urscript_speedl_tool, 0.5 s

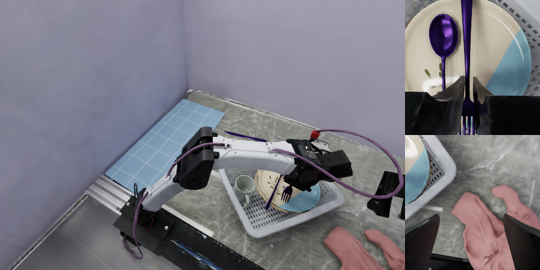R 470 470 185, 21 76 62, 95 -1 -31, 86. L 306 573 326, 36 76 54, 83 1 -56, 11. Camera 703, -1 73 68, 100 1 0

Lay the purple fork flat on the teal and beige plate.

speedl(in_tool([0.000, 0.000, 0.000, 0.00, 0.00, 0.00]), a=5) # right
rq_move(0) # right
speedl(in_tool([-0.008, 0.000, 0.008, 0.00, 0.00, 0.00]), a=5) # left
rq_move(180) # left
